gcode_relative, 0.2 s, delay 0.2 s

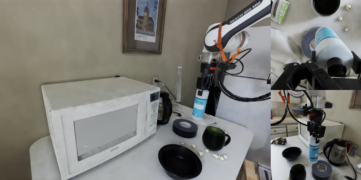R 362 -299 292, 1 -1 -100, 24 97 0, 62. Camera 260 464 496, 57 -77 -29, -79 -61 4

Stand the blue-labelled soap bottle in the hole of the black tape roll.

G91 G1 X9.6 Y-4.7 Z-12.0 A0.0 B0.0 C0.0 S22.5
